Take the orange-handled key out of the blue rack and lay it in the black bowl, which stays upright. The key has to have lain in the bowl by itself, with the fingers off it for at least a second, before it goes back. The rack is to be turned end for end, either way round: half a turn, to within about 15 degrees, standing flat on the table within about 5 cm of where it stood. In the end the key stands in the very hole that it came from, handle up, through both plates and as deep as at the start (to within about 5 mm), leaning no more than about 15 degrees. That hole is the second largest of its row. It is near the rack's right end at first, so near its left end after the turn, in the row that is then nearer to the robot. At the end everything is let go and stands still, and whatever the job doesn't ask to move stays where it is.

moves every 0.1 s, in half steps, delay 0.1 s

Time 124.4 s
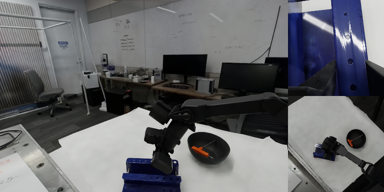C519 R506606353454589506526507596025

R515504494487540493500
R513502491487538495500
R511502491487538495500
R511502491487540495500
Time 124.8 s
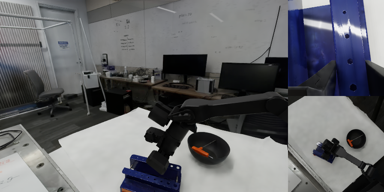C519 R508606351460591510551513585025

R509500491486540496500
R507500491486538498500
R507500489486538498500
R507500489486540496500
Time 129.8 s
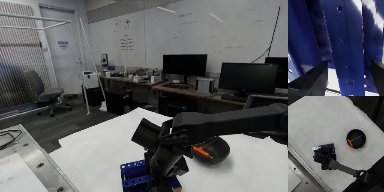C519 R498605339466590527510532406033

hold
hold
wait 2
R505486494
R509474491
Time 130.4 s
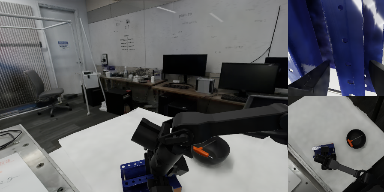C519 R499604339466590527510532406037

R513460489
R513452487
R514462500505486494500
R515476508511472487500
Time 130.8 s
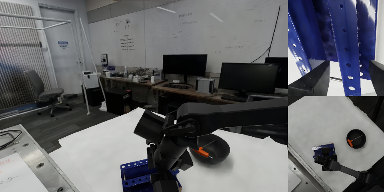C519 R501595337467590527516534407037

R519486514514464483500
R519490512514464483500
R519492514514464483500
R519494512514464483500
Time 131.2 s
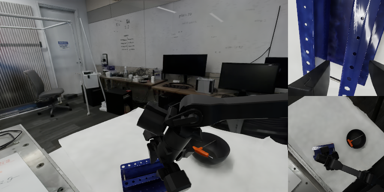C519 R505594339470591527539538416037

R521496514514464483500
R524498517514464483500
R523498515512464485500
R523502515512464483500
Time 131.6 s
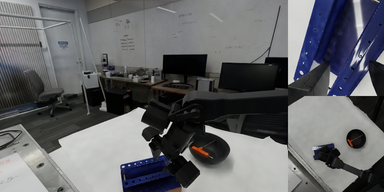C519 R509593341473592528563539433037

R522500517512464483500
R523500515512462483500
R524502517510464483500
R522502517510464483500
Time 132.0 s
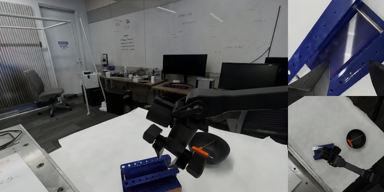C519 R514594344476593528582534454037

R522502517510462483500
R523502515510462483500
R522500517510464485500
R524500517510464483500
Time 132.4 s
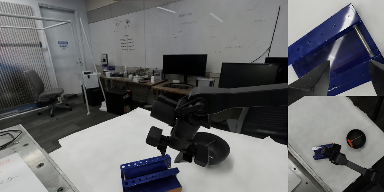C519 R519594347480594528594527479037

R523500515510462483500
R524502517508462483500
R524500517508464483500
R524502517508464483500
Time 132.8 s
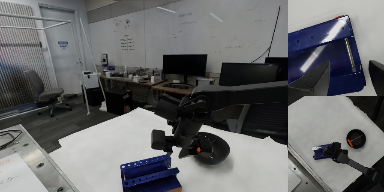C519 R524594350483594528599516506037

R523502513508462485500
R524502517508462485500
R522500517506462483500
R522502517506462483500
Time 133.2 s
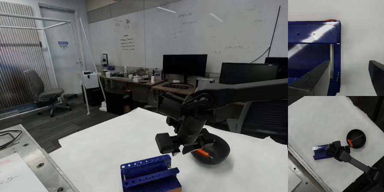C519 R530595354487595528594503535037

R524504517506462483500
R523504515506462483500
R522502517506462485500
R525504515504462484500
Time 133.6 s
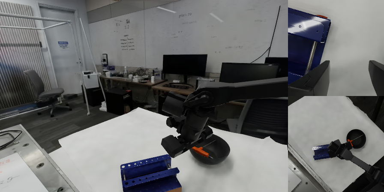C519 R535595357490595528581491559037

R524504517504462484500
R522504517504462482500
R522504517504462482500
R525504515504462484500
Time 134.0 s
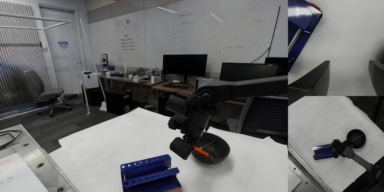C519 R539595360492596528564483575037

R524504517504462484500
R524504517502462484500
R522504517502462484500
R524504517502462484500
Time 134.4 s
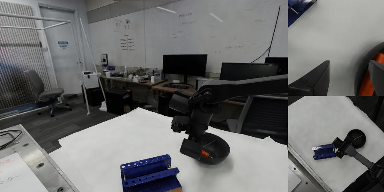C519 R545596364495596527536476590037

R523504515502460484500
R525504515500460484500
R524504517500462486500
R522504517500464486500
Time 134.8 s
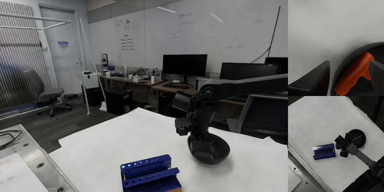C519 R549597367498596526511474596037

R515506508499476490500
R513502507501478492500
R513504509501476492500
R515504512499476490500
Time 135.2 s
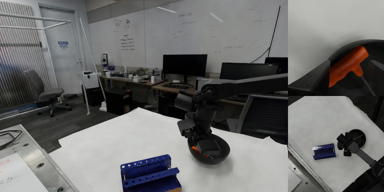C519 R553597369499597526492474596037

R515504510499478490500
R513504509499478492500
R511506507499478492500
R511504507499482494500
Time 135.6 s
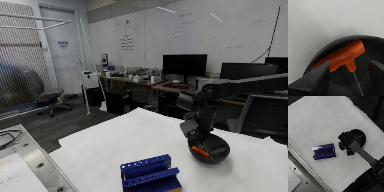C519 R555598372501597525475476594037

R509502507499484494500
R509504507499486494500
R509502507500486496500
R508502505500486496500
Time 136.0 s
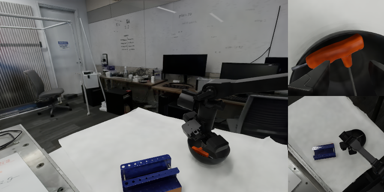C519 R557599373502597524465478591037

R508502505498488496500
R506500505498488496500
R508502505498488496500
R508502505500488496500
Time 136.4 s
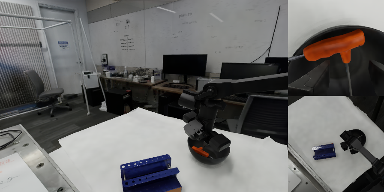C519 R558598374503597524458479588037

R508504505500488496500
R508502505498488496500
R508502505498486496500
R510502505498488496500
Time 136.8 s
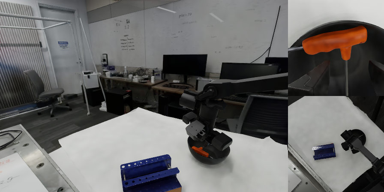C519 R560599375503597524450481584037

R506502503498490496500
hold
hold
hold
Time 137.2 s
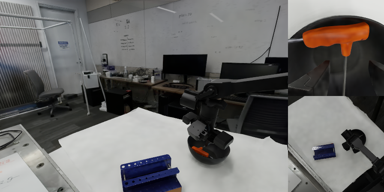C519 R561599376504597523446482582037

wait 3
R502510502502500502494
R502518502502502504494
R504520502
R504518502502502504500
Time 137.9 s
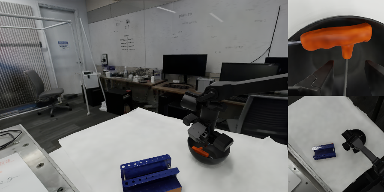C519 R561602376502597524447481582030

R504514504
R500514502502500504500
R502512502
R502512502500502502500
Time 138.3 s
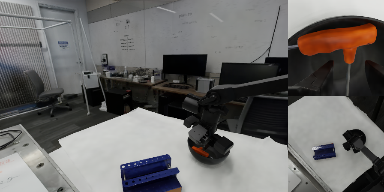C519 R561605377500597525448479583029

R500508502
R500508502
R500510502
R500510502
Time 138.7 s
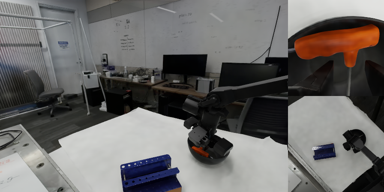C519 R561607377499597525448479583029

R502510502
R500508502
R500508502
R500510500500500500492
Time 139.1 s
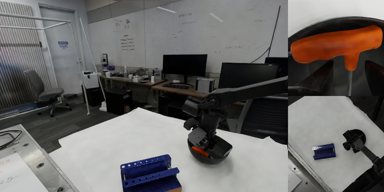C519 R561608377499597525448479583029

R500508502502500500492
R500510502500500500495
R500508502
R500506502
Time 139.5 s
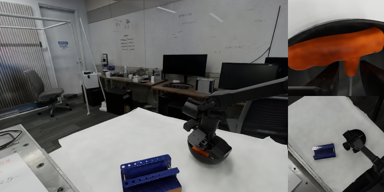C519 R561610378499597525448478583017

R500502500500500500489
R502504500500500500488
R500500500500500500491
R500500500500500500492
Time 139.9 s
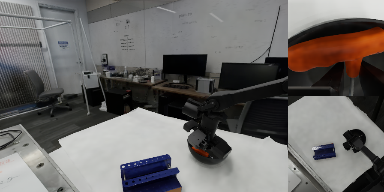C519 R561610378499597525448478583011

R500500500500500500495
R500502498500500500495
hold
hold
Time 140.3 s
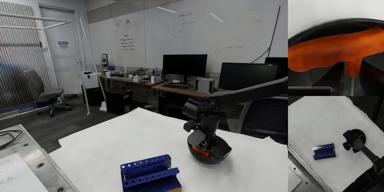C519 R561610378499597525448478583011

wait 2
R500480500
R500462500
R485448492503504508490
R473444487508508517490
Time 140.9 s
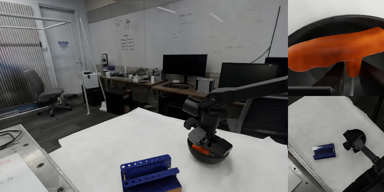C519 R560603377497596526450476583011

R458448477509514525490
R448450474511516531490
R443454472510518535490
R443454472508518535490
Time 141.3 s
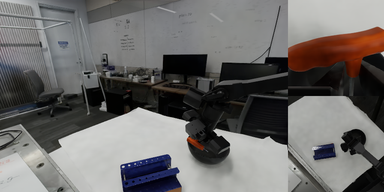C519 R551595372482593533464462585011

R447456470504518535490
R445454470504516537490
R445454472502514536490
R447452472502514536490
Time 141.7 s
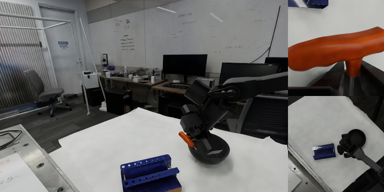C519 R539586366465585539485453587011

R447452470500514538490
R447454472496512538490
R447454472494510538490
R447458472494510538490
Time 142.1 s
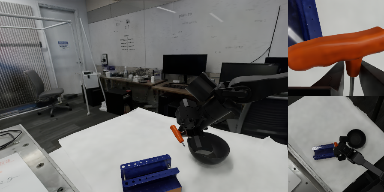C519 R528578361448575541505454589011

R458468477495508530490
R470480483496506522490
R477486487496504518490
R475486487496504518490
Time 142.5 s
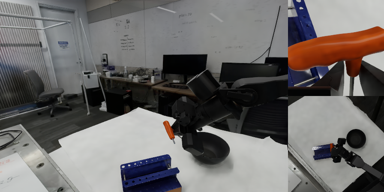C519 R520573356438566542517458589011

R479488490496504514490
R479492490496502514490
R475494487494502515490
R473494487494502517490
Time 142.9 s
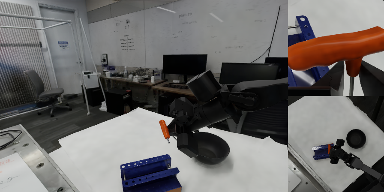C519 R515572354431560541523464590011

R473492487494502517490
R477494487496502514490
R479498488495502513490
R475498487494502515490
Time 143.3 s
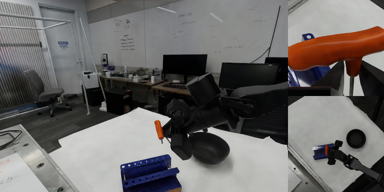C519 R510571351426554540528470591011

R473498487492502515490
R473498487494502515490
R477496489495502513490
R475498487494500515490
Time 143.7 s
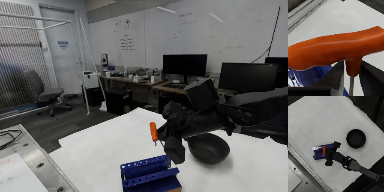C519 R505571348422549539531476592011

R475496487494500515490
R473500487492500515490
R473500485492500515490
R477498487493500513490
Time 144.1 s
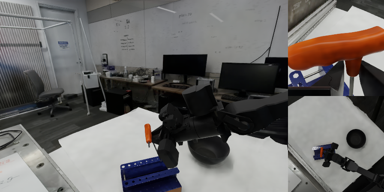C519 R500571345417542537533484593011

R479498488493500513490
R477498489493500513490
R477498487495500513490
R481498488495500511490
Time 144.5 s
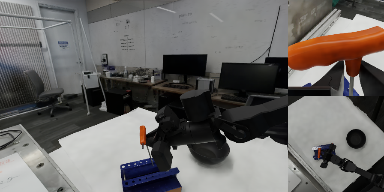C519 R494571342413536535534492594011

R485498490495500510490
R485498492495500510490
R487500495495500508490
R488498497497500508490
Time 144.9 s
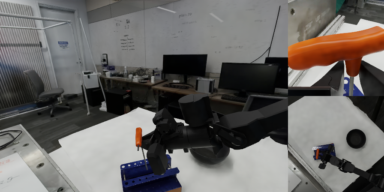C519 R492571341412533534535497594011

R489496495497500508490
R489498495497500506490
R490496495497498506490
R490496495497498506490
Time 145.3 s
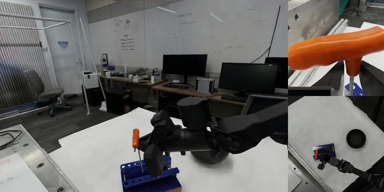C519 R490571339410530533534500594011

R492498497497500506490
R492496499497500506490
R492496497498500504490
R490498495498500504490
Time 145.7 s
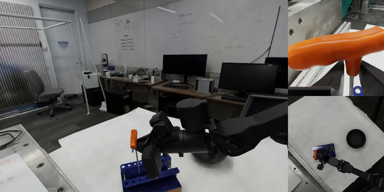C519 R488571339409527531534503594011

R490498495497500506490
R492500497497500506490
R492500495498500504490
R492496495497500506490
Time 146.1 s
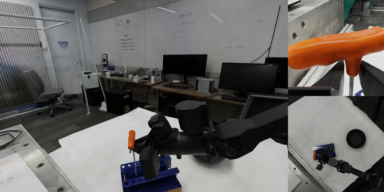C519 R486571337408525531533506594011

R490496497497500506490
R494496497
hold
hold
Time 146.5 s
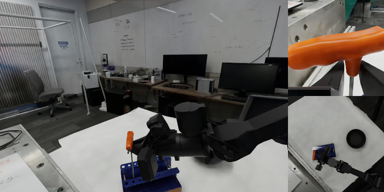C519 R485571337408524530533508594011

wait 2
R500502498
R502502498500500504490
R502506496
R502508496
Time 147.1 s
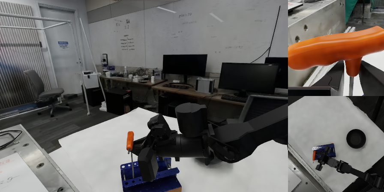C519 R485571337407522530533508594011

R500510498
R500510500
R500510498
R500512502
